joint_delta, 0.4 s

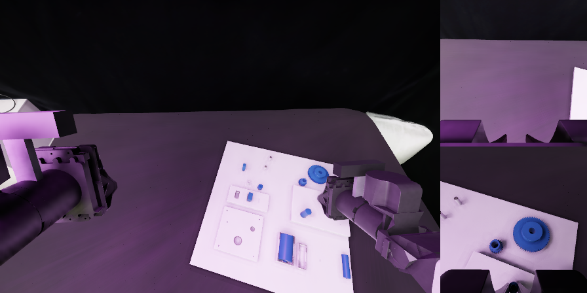R joints 1 85 37 3 0 0, 347 -242 35, 71 2 -70, 3 -100 -1, 10. L joints -1 72 72 -42 -1 0, 335 248 232, 74 0 -67, 0 -100 0, 25. Camera 208 49 547, 54 -3 -84, -5 -100 0

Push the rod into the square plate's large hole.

R511427504473503499490 L500500500500500500499
